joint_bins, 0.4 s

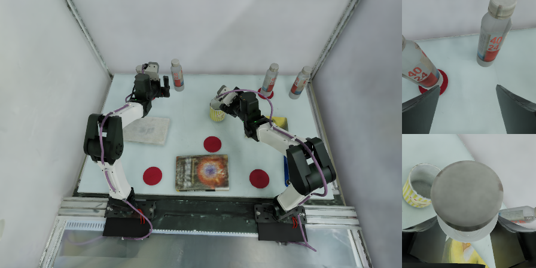R joints 25 93 55 18 2 -40, 450 -126 180, 87 37 -33, 49 -61 62, 58. L joints -8 111 72 19 -1 0, 553 231 151, 93 -12 -33, -13 -99 1, 87. Camera -175 -24 950, 50 5 -86, 4 -100 -3

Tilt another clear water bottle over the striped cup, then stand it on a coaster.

141 104 107 123 129 164 86 128 128 128 128 128 128 255
